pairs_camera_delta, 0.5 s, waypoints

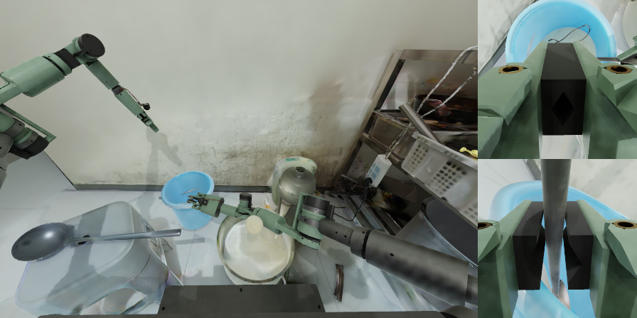R -263 224 864, -87 -9 49, 32 -85 42, 10. L -403 -148 743, 32 60 73, 59 47 -65, 0. Base. Camera 1052, -2 -81 -58

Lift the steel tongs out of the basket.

R: position x=-1 y=+2 z=+4 rotation rx=-0.3 ry=+0.1 rz=+0.1 grip=-10 | L: position x=+0 y=+0 z=+0 rotation rx=+0.0 ry=+0.0 rz=+0.1 | base forward=+0 left=+0 turn_left=+0.0
